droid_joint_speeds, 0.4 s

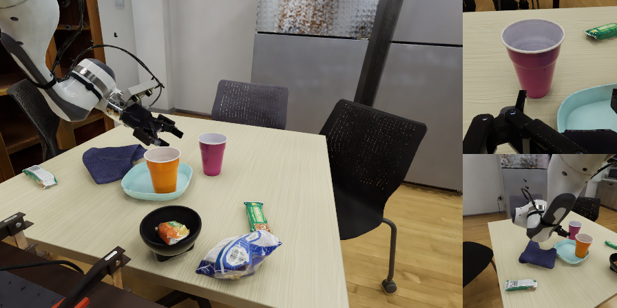R joints 36 68 -19 -75 -43 105 -44, 649 40 104, 5 -90 -43, -100 -5 -2, 88. Camera -2 -345 421, 86 28 -43, 33 -94 5

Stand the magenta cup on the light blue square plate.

[-0.03, 0.02, -0.04, -0.08, -0.11, 0.21, 0.02, 0.00]
